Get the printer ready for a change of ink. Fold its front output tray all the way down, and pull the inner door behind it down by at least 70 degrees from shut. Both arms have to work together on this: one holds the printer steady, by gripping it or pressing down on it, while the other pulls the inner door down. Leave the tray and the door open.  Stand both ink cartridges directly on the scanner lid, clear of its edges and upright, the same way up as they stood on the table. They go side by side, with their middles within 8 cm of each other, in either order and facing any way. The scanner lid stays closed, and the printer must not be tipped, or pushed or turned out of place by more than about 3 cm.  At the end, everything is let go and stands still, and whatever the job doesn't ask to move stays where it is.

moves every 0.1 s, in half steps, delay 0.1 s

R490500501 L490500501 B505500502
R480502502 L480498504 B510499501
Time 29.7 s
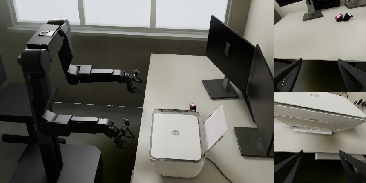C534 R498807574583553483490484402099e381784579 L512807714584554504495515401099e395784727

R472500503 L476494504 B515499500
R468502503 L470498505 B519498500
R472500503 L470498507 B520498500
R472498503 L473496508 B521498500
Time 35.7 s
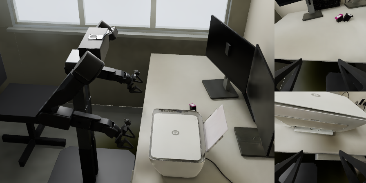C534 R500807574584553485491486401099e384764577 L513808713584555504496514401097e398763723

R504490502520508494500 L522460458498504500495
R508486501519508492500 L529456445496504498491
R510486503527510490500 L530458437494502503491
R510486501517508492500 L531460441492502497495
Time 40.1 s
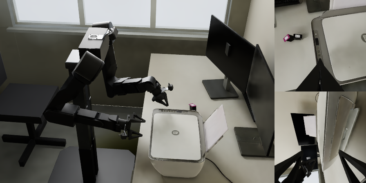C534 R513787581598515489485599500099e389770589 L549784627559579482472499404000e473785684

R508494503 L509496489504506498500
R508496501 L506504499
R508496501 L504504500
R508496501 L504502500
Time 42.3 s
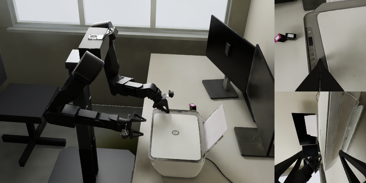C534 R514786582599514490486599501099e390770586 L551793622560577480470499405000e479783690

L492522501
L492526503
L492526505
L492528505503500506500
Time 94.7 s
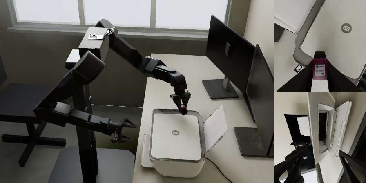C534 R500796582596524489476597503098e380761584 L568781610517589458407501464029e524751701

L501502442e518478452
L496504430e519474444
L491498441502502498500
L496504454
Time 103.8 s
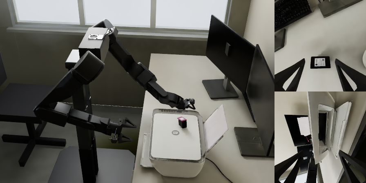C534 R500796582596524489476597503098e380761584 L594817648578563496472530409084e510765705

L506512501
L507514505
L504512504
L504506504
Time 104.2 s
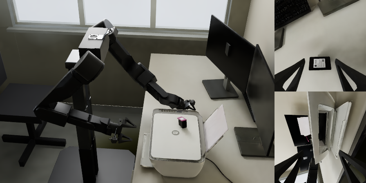C534 R500796582596524489476597503098e380761584 L595820649578563496471529409084e510765705

hold
L502498498498498500495
L502498498498498500495
L502498496498500500491
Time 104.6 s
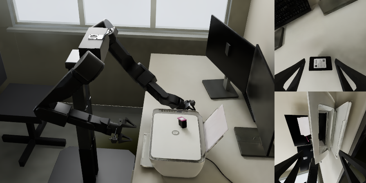C534 R500796582596524489476597503098e380761584 L595820649577563496472529409081e510765704

L502498500498500500491
L502498504500498500491
L502498504500498500491
L502498502500500500491
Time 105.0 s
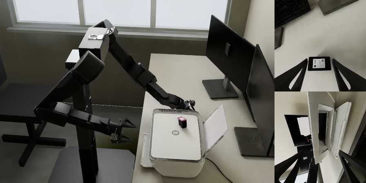C534 R500796582596524489476597503098e380761584 L595821648577563496472528408067e510765704

L502500502500500500491
L502500502500500500491
L500502502500500500491
L500500502500500500491
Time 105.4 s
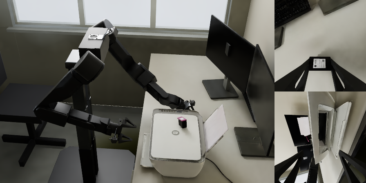C534 R500796582596524489476597503098e380761584 L595821649577563496472528408054e510765704

L500500502500500500495
L500498502500500500495
L500500502500500500495
L500498500500500500506
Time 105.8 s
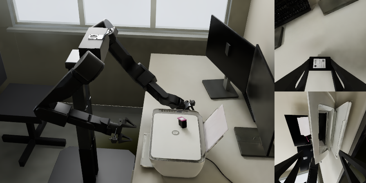C534 R500796582596524489476597503098e380761584 L595821649577563496472528408053e510765705

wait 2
L500452500
L500406500
L501370490499514492500
L507358487499526490500
L500358482499532490500
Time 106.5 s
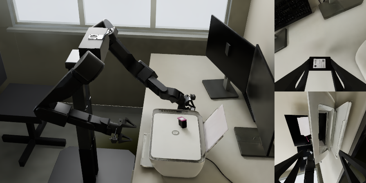C534 R500796582596524489476597503098e380761584 L593807648574566494469527409053e512762711

L494362482499534492500
L483382469499534494500
L477396464501534494500e515470529
L459438447502530496500e505492506
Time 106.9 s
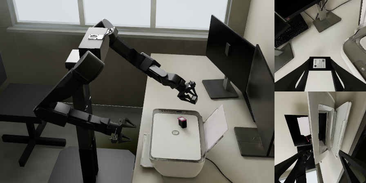C534 R500796582596524489476597503098e380761584 L591784644572565477449528419053e517754721

L457462444498520496500
L455484446500518498500
L452492438500520498500
L443496425500520498500
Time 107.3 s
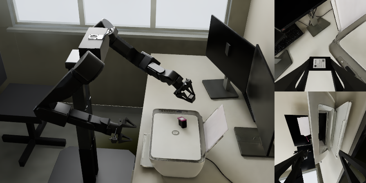C534 R500796582596524489476597503098e380761584 L585778636569564468439528426053e517753721

L440496419500522498500
L454498440500516500500
L455502448500514500500
L451504442500518498500
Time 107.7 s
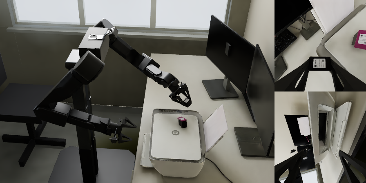C534 R500796582596524489476597503098e380761584 L577777625566564461432529432053e518754716

L437504425500522500500
L449504442500516500500
L451502444500516500500
L449506442502518500500
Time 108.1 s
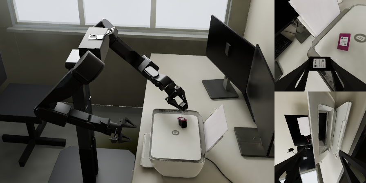C534 R500796582596524489476597503098e380761584 L570777616562564455426529439053e519755712

L442504433500520500500e492520459
L451500442498514500500e491518465
L460510457498510502500
L469512467500510500500
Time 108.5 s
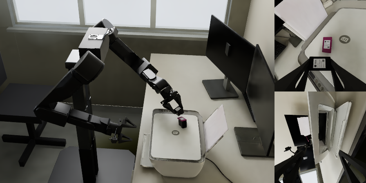C534 R500796582596524489476597503098e380761584 L562778607557565450420529447053e518757707

L469516469502510500500
L469514467502508500500
L478514478
L485520487
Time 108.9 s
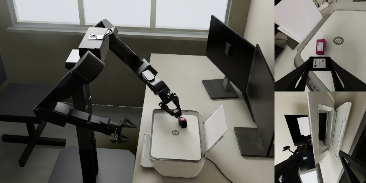C534 R500796582596524489476597503098e380761584 L559778602555564447418529450053e518758705

L489524493
L489528495
L489528495
L489528495
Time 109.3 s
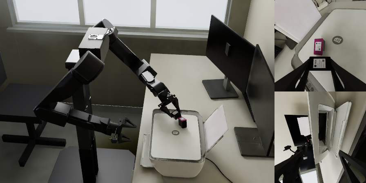C534 R500796582596524489476597503098e380761584 L558781602555564447418529450053e517759704

L489526495
L489520495
L491514495
L491510493
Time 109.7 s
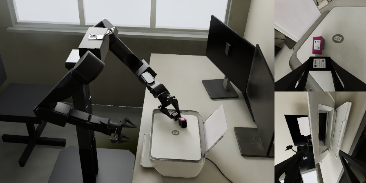C534 R500796582596524489476597503098e380761584 L558783602555565447418529450053e517759704

L491510493
L489508493
L489508493
L489506493
L493504495
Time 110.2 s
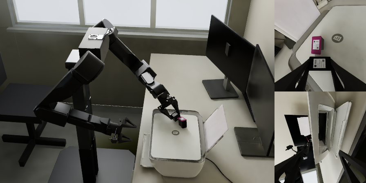C534 R500796582596524489476597503098e380761584 L558784601555565447418529451053e517760704

L498504498
L498504500
hold
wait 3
L500502502500500500525
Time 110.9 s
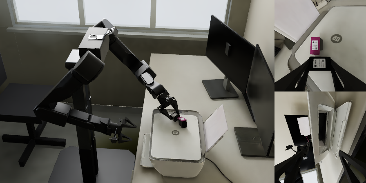C534 R500796582596524489476597503098e380761584 L557784601555564447418530451053e517760703

L500502500500500500525
L502500502500500500516
L504494500
L504494500
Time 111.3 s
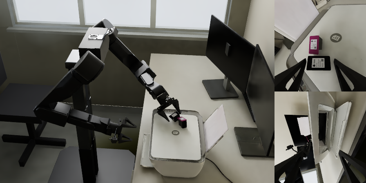C534 R500796582596524489476597503098e380761584 L557785601555565447418529451077e516760703

L504494500
L504494500
L493458495
L483424489
L470410501481508490511
L472410519468514479511
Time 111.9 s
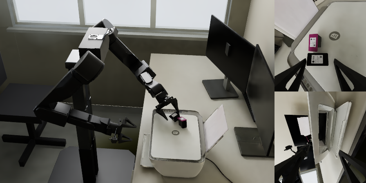C534 R500796582596524489476597503098e380761584 L554781601553566448417529452079e516760704

L483458538483506487506
L500502540
L501504512
L503500508
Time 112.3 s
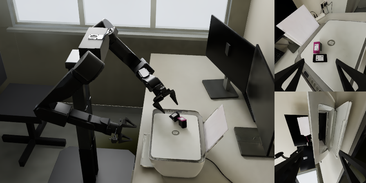C534 R500796582596524489476597503098e380761584 L551772604556556438417530452087e515759710

L503500508
L502498504
hold
hold
hold
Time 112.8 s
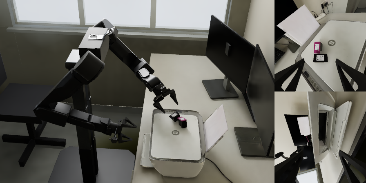C534 R500796582596524489476597503098e380761584 L552771604556556438418530452087e515760710

hold
hold
hold
hold
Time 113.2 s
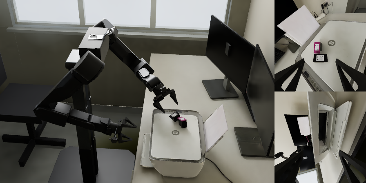C534 R500796582596524489476597503098e380761584 L551771604556555438418530452087e515760710

hold
hold
hold
hold
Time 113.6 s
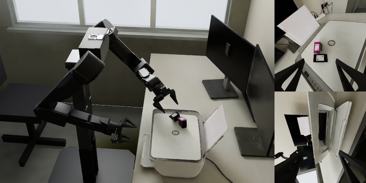C534 R500796582596524489476597503098e380761584 L551771604556555438418530452087e515760710

hold
hold
hold
hold
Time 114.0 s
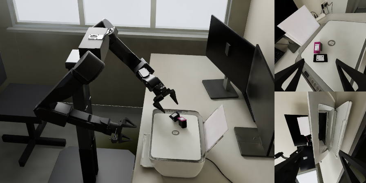C534 R500796582596524489476597503098e380761584 L551771604556555438418530452087e515760710

done
